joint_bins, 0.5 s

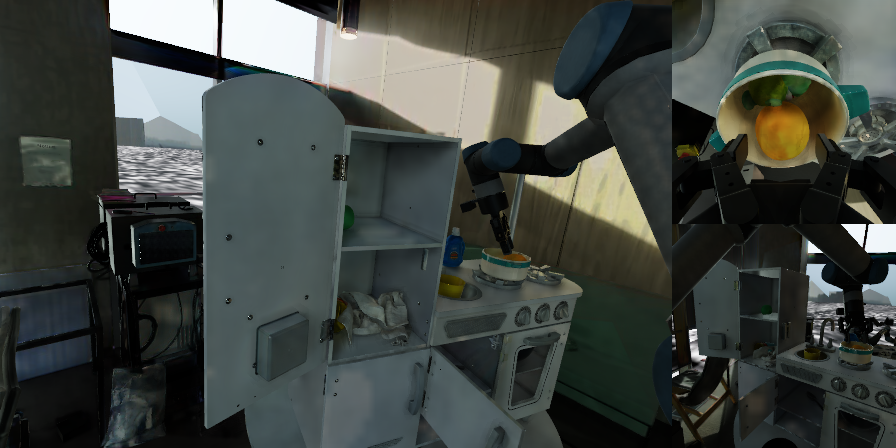R joints -220 -48 69 -98 -113 -59, 557 -423 558, -40 -17 -90, 37 -93 1, 61. Camera 143 510 780, 78 -59 -21, -59 -80 8

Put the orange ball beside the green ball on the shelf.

126 129 139 115 127 125 183
